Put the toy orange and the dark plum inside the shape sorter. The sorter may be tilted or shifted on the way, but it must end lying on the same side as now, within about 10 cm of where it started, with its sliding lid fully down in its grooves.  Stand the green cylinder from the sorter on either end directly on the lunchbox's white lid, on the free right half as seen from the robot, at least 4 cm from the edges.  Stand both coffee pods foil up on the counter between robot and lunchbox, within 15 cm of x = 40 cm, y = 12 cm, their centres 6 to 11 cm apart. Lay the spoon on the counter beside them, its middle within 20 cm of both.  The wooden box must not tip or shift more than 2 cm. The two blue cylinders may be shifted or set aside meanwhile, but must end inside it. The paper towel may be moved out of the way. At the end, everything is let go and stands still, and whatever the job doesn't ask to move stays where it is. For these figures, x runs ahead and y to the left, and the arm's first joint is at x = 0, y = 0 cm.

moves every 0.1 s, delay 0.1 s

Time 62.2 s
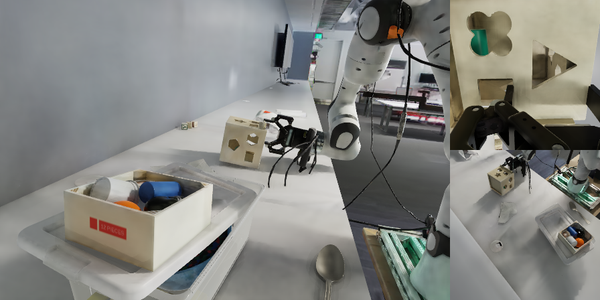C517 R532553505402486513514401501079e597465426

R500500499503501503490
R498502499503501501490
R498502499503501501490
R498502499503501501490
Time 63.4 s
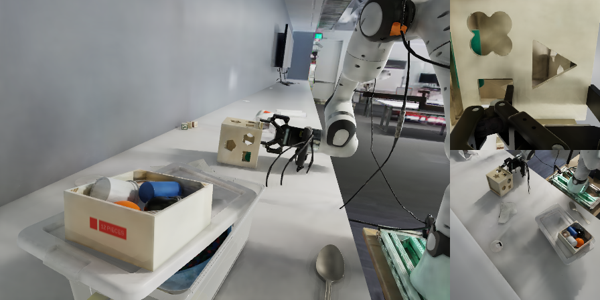C517 R527555506401496514504400498079e596463424

R499497498497499494490
R501497498497499495490
R501497498497499495490
R501497498497499495490
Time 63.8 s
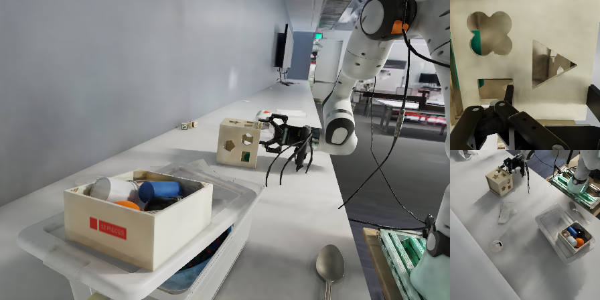C517 R527555506401497514503400498079e596462423

R502485498497500496490
R503474499
R504463498
R504459497
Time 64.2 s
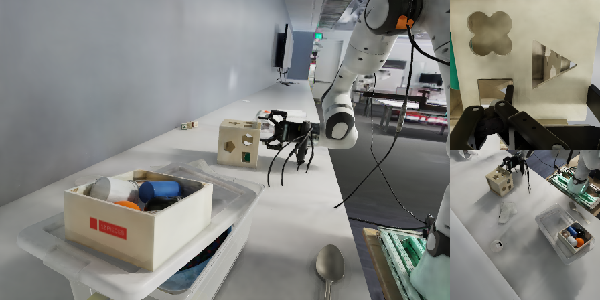C517 R526550507401501513499400500079e598459419

R504456496
R503455495
R503469494
R503483494
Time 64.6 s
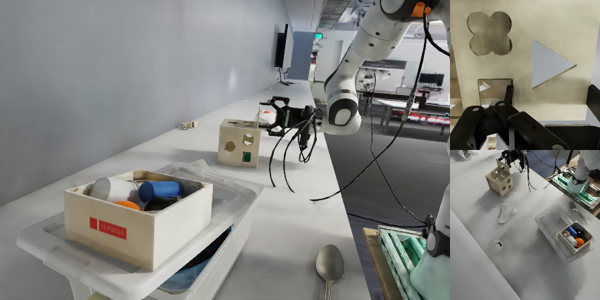C517 R527536507401501513499400500079e601453413

R503496494
R502503495
R502504497
R501502498
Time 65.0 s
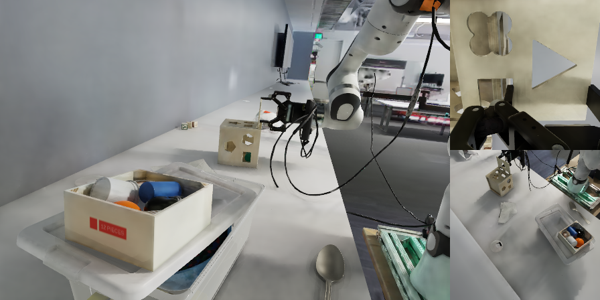C517 R527535506401501514499400501079e603451411

hold
hold
hold
hold
